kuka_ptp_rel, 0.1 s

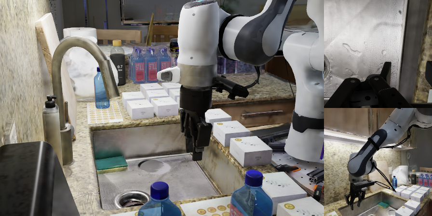R joints 6 3 6 -136 2 141 20, 497 113 92, 3 3 -100, 14 99 4, 40. Camera 875 772 459, -39 -87 -32, -91 41 0

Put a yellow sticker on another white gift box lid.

PTP_REL {A1 1.51, A2 2.56, A3 0.59, A4 2.44, A5 -0.85, A6 0.06, A7 2.68}
GRIP(39.8)
